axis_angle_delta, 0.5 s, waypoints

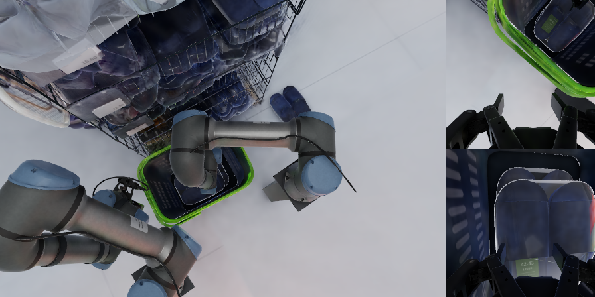R 335 -7 153, -19 2 -98, -98 10 19, 72. L 331 312 487, 0 1 -100, -83 -56 0, 72. Camera 96 -12 1729, 17 -11 -98, -56 -83 0

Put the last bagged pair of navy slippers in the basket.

right position: 0.1 -0.1 20.7; rotation: 0.44 -0.21 -0.87 0.4; gripper: 7.2
left gripper: 7.2
